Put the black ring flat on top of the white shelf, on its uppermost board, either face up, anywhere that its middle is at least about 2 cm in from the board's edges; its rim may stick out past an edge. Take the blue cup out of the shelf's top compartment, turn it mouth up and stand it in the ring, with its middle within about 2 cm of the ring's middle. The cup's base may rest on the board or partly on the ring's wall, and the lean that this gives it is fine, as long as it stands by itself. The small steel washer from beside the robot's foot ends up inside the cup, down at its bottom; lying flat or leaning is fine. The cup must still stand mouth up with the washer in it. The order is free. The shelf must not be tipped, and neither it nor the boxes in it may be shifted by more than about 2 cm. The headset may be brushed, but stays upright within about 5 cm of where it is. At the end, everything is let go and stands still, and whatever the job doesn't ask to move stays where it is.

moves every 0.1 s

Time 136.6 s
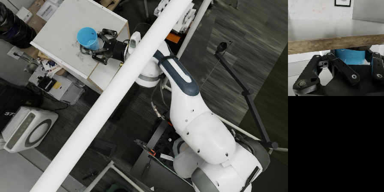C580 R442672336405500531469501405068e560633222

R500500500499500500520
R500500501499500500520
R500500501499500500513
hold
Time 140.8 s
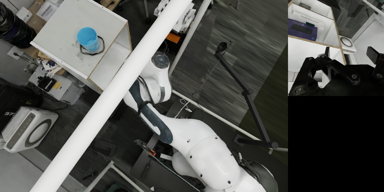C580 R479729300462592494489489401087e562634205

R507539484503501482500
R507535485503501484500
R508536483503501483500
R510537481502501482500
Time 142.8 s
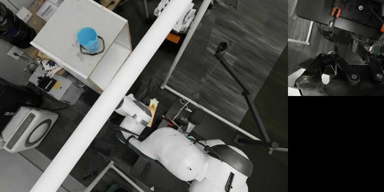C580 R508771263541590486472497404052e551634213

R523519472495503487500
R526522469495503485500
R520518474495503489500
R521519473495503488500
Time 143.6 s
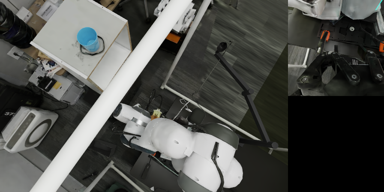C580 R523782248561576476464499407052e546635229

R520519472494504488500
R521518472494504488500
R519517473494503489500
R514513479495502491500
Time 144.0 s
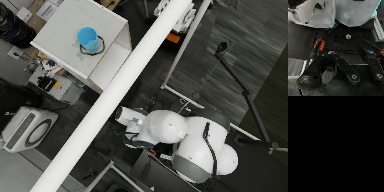C580 R528787241567568471461500408052e543638239

R512511483496502492500
R510509486497502493500
R509507488497501494500
R508506489497501494500
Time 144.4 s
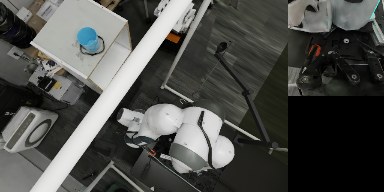C580 R532790238570564468459500409052e541641246

R507505490497500495500
R506504490498500495500
R506504491498500495500
R506504492498500495500
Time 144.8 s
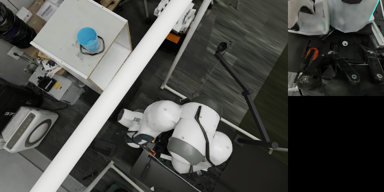C580 R534791236571562466458500409052e540642249

R504503494498499496500
R503502495499499496500
R501500497499499497500
hold
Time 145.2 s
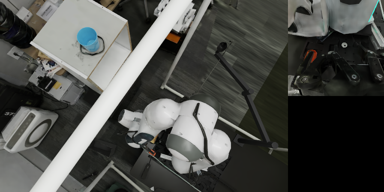C580 R534792234572560466457500410052e539644251

hold
hold
hold
hold
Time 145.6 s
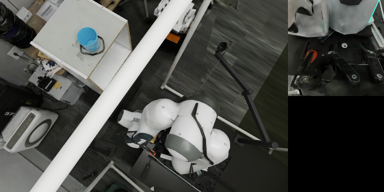C580 R534791234573559466458500409052e538644251

hold
hold
hold
hold
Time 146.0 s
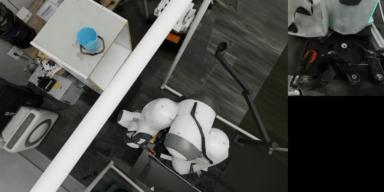C580 R534792234574558466458500409052e538644252

hold
hold
R510507495500500500477
R517513492500500500477
R520515489500500500480
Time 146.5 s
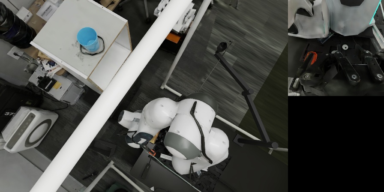C580 R537792234575557466458500409034e538645253

R519519488500501501490
R515520488
R512519490
R510517490
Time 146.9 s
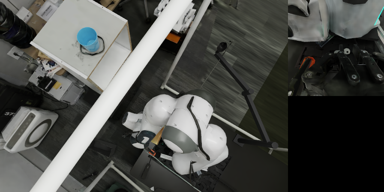C580 R542797232575557466458501409029e537647256

R507513492
R505512493
R503512495501500503500
R503513495501500503500
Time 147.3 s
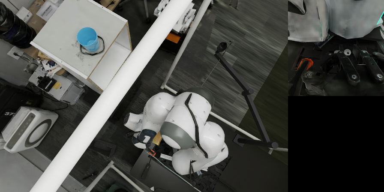C580 R543799231575557466458500409029e536649259

R503513495
R502512494
R502510494
R501508495
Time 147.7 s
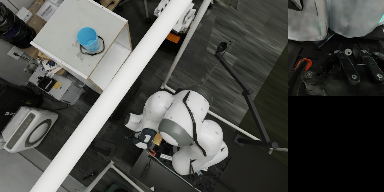C580 R544801230575557466458501409029e535650261

R500506496
R499505497
R499504497
R499504497
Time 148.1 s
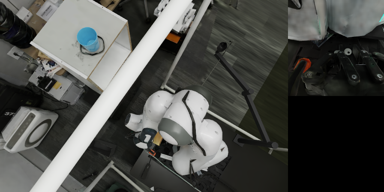C580 R544802230574557466458500409029e535651261

R500503497
R501502498
hold
hold
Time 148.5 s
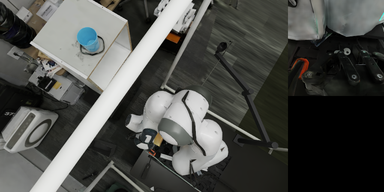C580 R544803229574558466458500409029e535651261

hold
hold
hold
R500499501500500500470
R500499501500500500470
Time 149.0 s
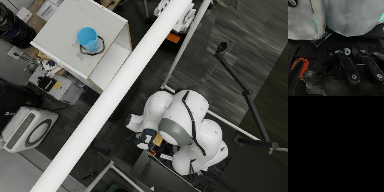C580 R544803229573558466458500409022e535651261

R500499501500500500473
R500499501500500500482
R500499501500500500482
R500499501500500500482
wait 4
R495486503
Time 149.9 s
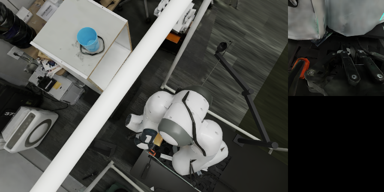C580 R544803230573559466458500409017e535650260

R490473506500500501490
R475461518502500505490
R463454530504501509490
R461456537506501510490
